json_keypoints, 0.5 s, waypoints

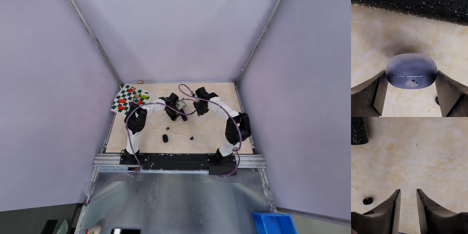R 319 -175 125, 30 13 -95, 39 -92 0, 23. L 348 38 39, 19 -28 -94, -84 -54 -1, 65. Camera -186 -29 974, 49 4 -87, 1 -100 -4
{"right": {"points": [283.0, -190.2, 238.7, 310.4, -154.9, 125.2, 327.4, -194.6, 125.2]}, "left": {"points": [324.6, 71.9, 151.9, 311.8, 15.0, 38.8, 383.2, 60.6, 39.5]}}

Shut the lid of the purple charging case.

{"right": {"points": [283.0, -190.2, 238.7, 310.6, -155.4, 125.2, 327.2, -194.1, 125.2]}, "left": {"points": [318.4, 81.5, 133.3, 314.7, 41.6, 18.1, 351.4, 65.0, 17.1]}}
